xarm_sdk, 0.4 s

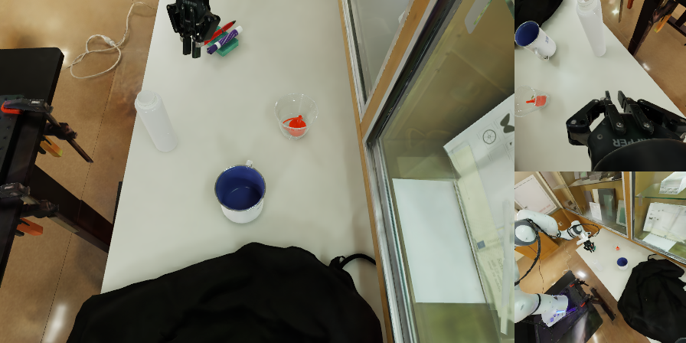R 526 220 110, -17 -47 -87, -79 60 -17, 24. Camera 643 -399 697, 2 45 -89, 100 -6 -1
arm.set_servo_cartesian([525.8, 219.7, 109.6, -168.9, -27.8, -132.4])
arm.set_gripper_position(232)

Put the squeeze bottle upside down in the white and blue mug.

arm.set_servo_cartesian([509.1, 148.7, 73.0, -176.8, -63.5, -123.2])
arm.set_gripper_position(236)
